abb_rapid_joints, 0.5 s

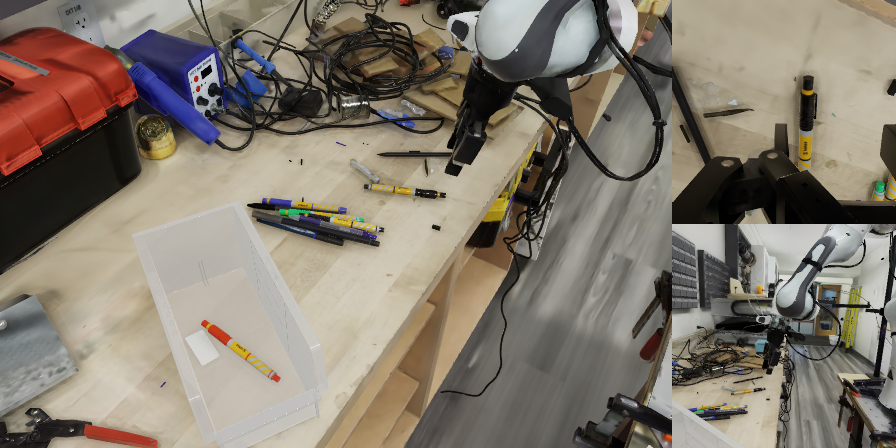R joints 5 7 -11 -145 29 162 -56, 497 -59 95, 20 9 -97, -39 92 1, 58. Camera 260 617 652, 39 -58 -71, -83 -56 0
MoveAbsJ [4.8,7.2,-10.6,-145.3,29.5,162.4,-56.1], vmax, fine, tool0;
g_MoveTo 57.7;

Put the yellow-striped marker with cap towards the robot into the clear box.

MoveAbsJ [4.1,10.4,-9.2,-143.4,33.8,164.5,-60.1], vmax, fine, tool0;
g_MoveTo 57.6;
